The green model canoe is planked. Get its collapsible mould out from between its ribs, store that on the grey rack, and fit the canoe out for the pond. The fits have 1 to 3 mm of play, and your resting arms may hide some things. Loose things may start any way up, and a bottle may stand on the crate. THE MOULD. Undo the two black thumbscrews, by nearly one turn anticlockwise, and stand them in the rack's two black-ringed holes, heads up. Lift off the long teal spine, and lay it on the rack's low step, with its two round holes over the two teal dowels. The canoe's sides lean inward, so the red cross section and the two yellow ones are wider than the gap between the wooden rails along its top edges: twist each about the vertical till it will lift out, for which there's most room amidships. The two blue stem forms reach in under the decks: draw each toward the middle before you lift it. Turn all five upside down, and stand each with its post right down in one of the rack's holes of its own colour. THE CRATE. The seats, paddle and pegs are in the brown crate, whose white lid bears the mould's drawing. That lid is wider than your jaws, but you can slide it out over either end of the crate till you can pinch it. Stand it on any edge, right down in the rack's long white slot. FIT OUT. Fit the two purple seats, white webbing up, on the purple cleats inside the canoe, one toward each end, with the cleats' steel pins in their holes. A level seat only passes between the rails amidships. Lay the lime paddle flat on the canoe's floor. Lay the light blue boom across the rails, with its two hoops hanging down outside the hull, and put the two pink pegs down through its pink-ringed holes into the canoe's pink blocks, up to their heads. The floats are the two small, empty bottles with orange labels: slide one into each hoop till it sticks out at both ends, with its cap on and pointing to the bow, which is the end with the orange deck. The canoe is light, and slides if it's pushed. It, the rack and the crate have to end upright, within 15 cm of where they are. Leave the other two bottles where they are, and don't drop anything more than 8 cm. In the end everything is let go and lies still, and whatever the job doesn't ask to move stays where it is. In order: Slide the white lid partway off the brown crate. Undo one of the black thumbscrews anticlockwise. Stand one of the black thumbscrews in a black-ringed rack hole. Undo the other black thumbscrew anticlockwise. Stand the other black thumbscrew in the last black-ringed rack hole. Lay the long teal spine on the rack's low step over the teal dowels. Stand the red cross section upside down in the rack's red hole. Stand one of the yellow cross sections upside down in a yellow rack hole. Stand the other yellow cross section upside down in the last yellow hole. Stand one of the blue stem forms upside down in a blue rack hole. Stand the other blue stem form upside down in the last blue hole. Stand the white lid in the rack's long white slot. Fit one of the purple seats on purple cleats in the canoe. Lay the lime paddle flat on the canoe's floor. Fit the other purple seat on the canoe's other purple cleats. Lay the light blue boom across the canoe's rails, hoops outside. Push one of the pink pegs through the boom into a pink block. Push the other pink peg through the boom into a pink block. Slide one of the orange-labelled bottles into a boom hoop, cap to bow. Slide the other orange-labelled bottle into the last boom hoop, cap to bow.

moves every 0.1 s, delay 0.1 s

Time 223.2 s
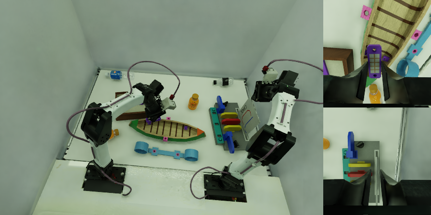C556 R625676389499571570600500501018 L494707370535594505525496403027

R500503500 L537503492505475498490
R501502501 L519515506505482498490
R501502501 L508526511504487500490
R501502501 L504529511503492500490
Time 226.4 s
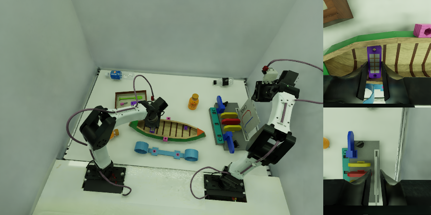C556 R625676389499572570600500502018 L489723368506593536599500484027

L503499501
L503499501
L503499501
L504499501
L503500501
L502501501
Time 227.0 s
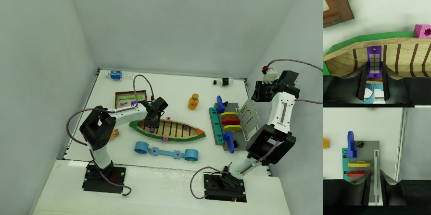C556 R625676389499572570600500502018 L489722369506593537599500485027

L501502500
L501502500
L499502500
L497502501
L495501501
L492501501
L489501501
L486502500
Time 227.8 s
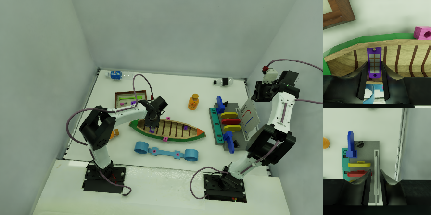C556 R625676389499572570600500502018 L488722370505593537599500486028

L484502499
L482502498
L484502498500503500490
L489502497500504499490
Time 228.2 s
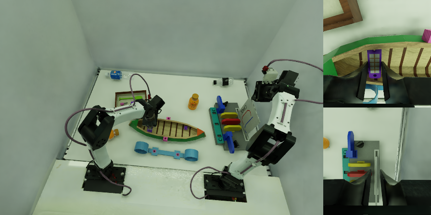C556 R625676389499572570600500502018 L485723371504593536599500488028

L492503497500504499490
L494505497500504499490
L495505496500504499490
L496505496501504499490
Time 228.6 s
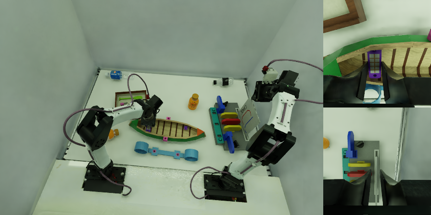C556 R625676389499572570600500502018 L483723371504593536599500487028

L497504496501503499490
L497502496500503499490
L498501497500503499490
L498501497500503499490
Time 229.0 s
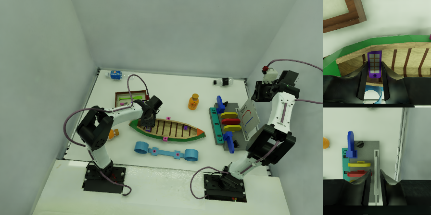C556 R625676389499572570600500502018 L483724371504593536599500487028

L498501497500503499490
L498501497
L498500498
hold
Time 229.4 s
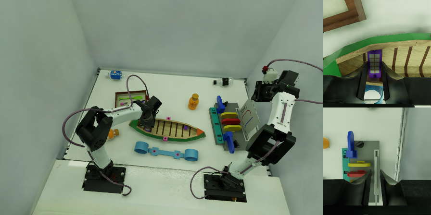C556 R625676389499572570600500502018 L482724370506593536599500485028

hold
hold
hold
L499501500
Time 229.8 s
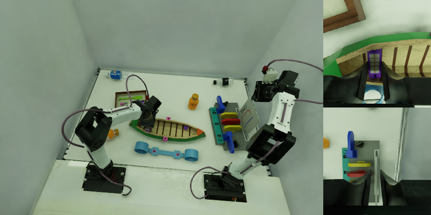C556 R625677389499572570600500502018 L482724370507593536599499484028

L499502500
L499502500
L499503501
L500502501
L500503501
L500503500
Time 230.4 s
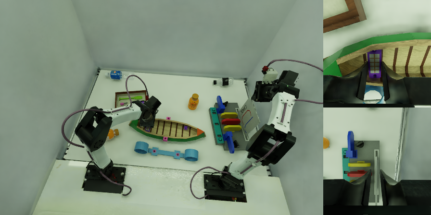C556 R625677389499572570600500502018 L482725370507593536599499484028

L500504500
L500504500
L500504500
L500506500
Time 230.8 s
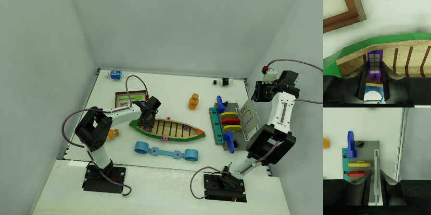C556 R625677389499572570600500502018 L482725370507593536599499484028

L500507500
L500507500
L500505500
L500505500
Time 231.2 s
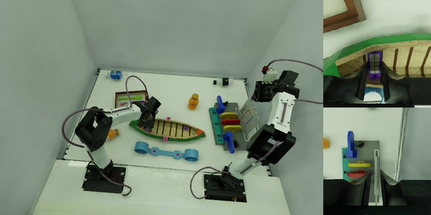C556 R625677389499572570600500502018 L482725370507593536599499484028

L499505499
L500505499
L499505499
L500504499
L500504499
L500503500
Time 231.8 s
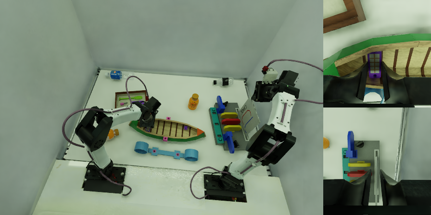C556 R625677389499572570600500502018 L482726370507593536599499484028

hold
hold
hold
L500500500500500500514
L500500500500500500510
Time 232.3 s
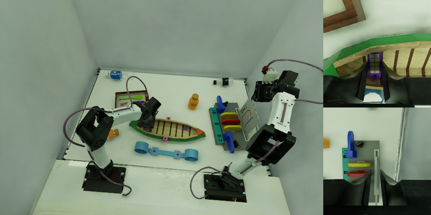C556 R625677389499572570600500502018 L482727370507593536599499484028

L500500500500500500509
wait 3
L500492500
L500485500
L500472500
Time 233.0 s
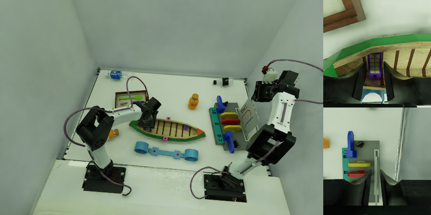C556 R625677389499572570600500502018 L482727370506593535599500484037

L500458501
L497443513502507499500
L490436522502515500500
L475444538500530502493
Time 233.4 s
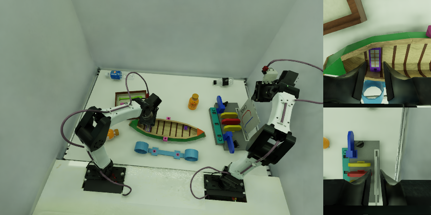C556 R625677389499572570600500502018 L482718372507593535598500482037

L464455549497543505493
L458471556495554507490
L459485558494562508495
L463498555493567508493
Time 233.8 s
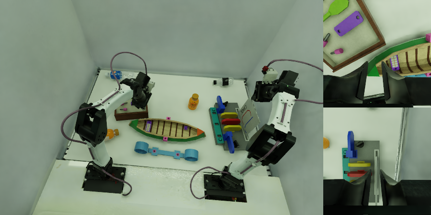C556 R625677389499572570600500502018 L471704392515593533588503453027

L465502553493569506500
L467508553494568505500
L467514551493567504500
L477523530493553503500
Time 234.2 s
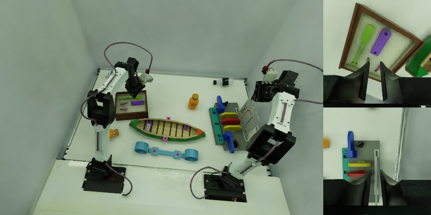C556 R625677389499572570600500502018 L457707418522596517542506410022

L487529510493539501500
L498524487492525500500
L506513485495515498500
L508507489496509497500
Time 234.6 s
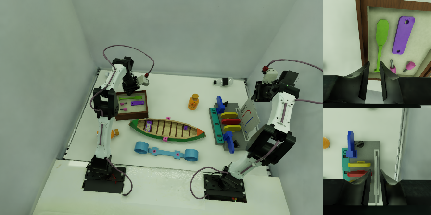C556 R625677389499572570600500502018 L451716423522597506514503401022

L508504491497505497500
L509496496499503496500
L509496496499502496500
L508496495499502496500
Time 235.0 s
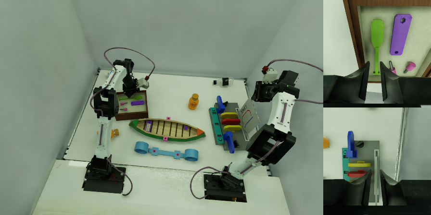C556 R625677389499572570600500502018 L451718422522597504512501401022

L508496495499502497500
L507496495499502497500
L505496496
L504496496
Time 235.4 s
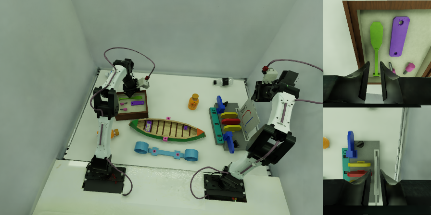C556 R625677389499572570600500502018 L453718422525597503510500401022

L503496496
L502496497
L501496498
L501497499
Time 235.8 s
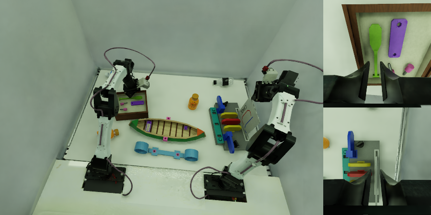C556 R625677389499572570600500502018 L453718421526597502510500400022

L500496500
L499497500
L499497501
L499497501
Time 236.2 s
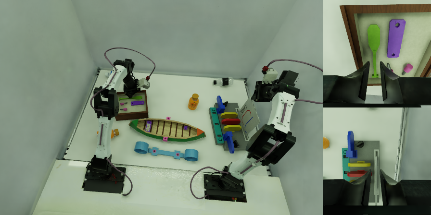C556 R625677389499572570600500502018 L454718421526597502510499400022

L499497501
L499498501
hold
hold
hold
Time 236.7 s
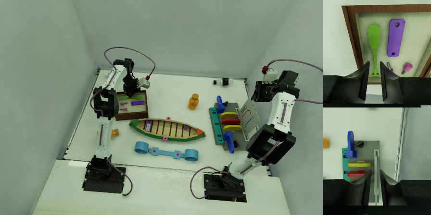C556 R625677389499572570600500502018 L454717421526597502510500400022

hold
L499505500
L499509499501500501500
L499513499
L500514502
L501511508504499501500
L501510509504499501500
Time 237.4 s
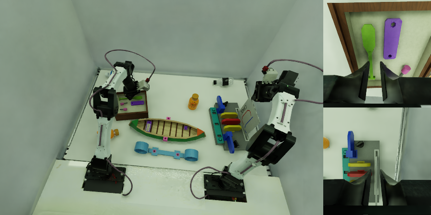C556 R625677389499572570600500502018 L453721419525597500510498400022

L500509508504499501500
L500508507503499501500
L500508507
L500506505
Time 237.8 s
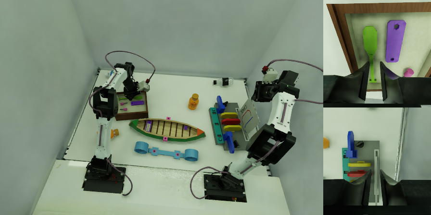C556 R625677389499572570600500502018 L453722420526597502510499400022

L500506504
L499506503
L499506503
L499505503
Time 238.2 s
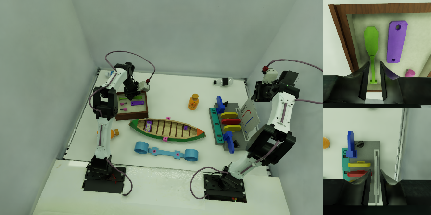C556 R625677389499572570600500502018 L453723420526597503510500400022

L499505503
L499505501
L500504500
L500504499
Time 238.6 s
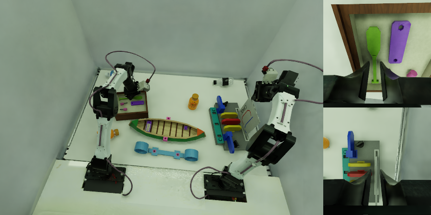C556 R625677389499572570600500502018 L453723421525597504510502400022

L500503500
L500503500
L500502500
L500502500
